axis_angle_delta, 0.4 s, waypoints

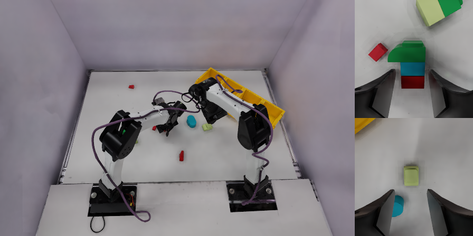R 337 -153 105, 14 -48 -87, -96 -26 -1, 48. L 335 80 24, 46 25 -85, 49 -87 1, 53. Camera -159 38 931, 51 -2 -86, -2 -100 1

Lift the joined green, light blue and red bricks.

right position: 0.0 0.0 0.0; rotation: -0.38 -0.08 0.92 0.1
left gripper: 0.0
